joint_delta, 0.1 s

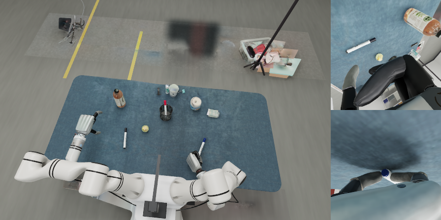R joints 23 -112 -38 -74 -72 100 -101, 252 -237 12, 58 -45 -68, 60 80 0, 13, tips 7 103 113, -8 120 141, -16 85 90, -29 92 71, -48 91 67. L joints -5 -61 -2 -99 90 86 1, 331 374 224, 43 -49 -75, 87 1 49, 103, tips 3 70 139, 11 162 138, 21 84 89, 45 91 98, 52 87 60. Camera -99 -32 1259, 47 3 -88, 10 -100 2

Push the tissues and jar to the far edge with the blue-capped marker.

R499500499501500501501487t500500501 L500500500500500500500501i500500500
